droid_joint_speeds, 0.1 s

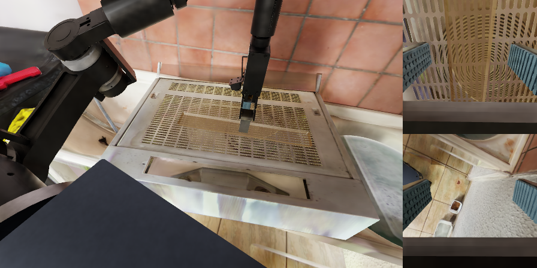R joints 52 -1 -107 101 123 -19, 355 -499 259, 30 -1 -95, 60 -77 20, 84. L joints -25 83 -48 72 -108 26, 501 142 168, -1 -2 -100, 94 34 -2, 81. Torso joints 162. Base. Head 32 47. Camera 100 31 528, 58 37 -72, 54 -84 0

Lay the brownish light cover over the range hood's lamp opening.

[0.00, 0.00, 0.00, 0.00, 0.00, 0.00, 0.00, 0.09, -0.07, -0.12, 0.05, 0.08, 0.00, 0.00, 0.000, 0.000, 0.000, 0.00, 0.00, 0.00]
